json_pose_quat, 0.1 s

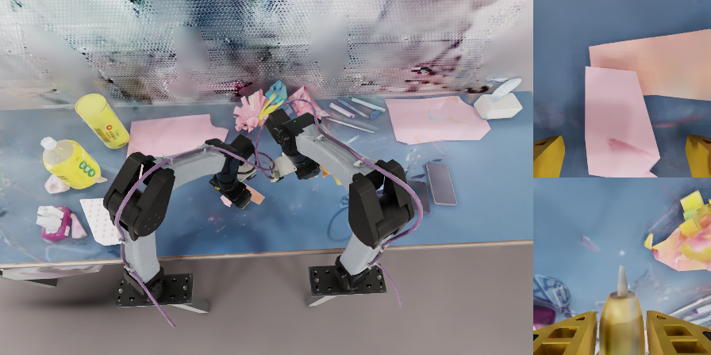R 307 -181 119, 21 -34 -92, 95 28 12, 27. L 275 56 12, 0 0 -100, -69 -72 0, 74. Camera -115 -34 851, 47 -3 -88, -5 -100 0
{"right": {"position": [0.307, -0.181, 0.119], "rotation": [0.189, 0.597, 0.776, -0.070], "gripper": 0.027}, "left": {"position": [0.275, 0.056, 0.012], "rotation": [0.001, 0.928, -0.373, 0.001], "gripper": 0.074}}

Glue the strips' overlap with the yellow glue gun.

{"right": {"gripper": 0.000}, "left": {"position": [0.272, 0.061, 0.007], "rotation": [0.000, 0.925, -0.381, -0.008]}}
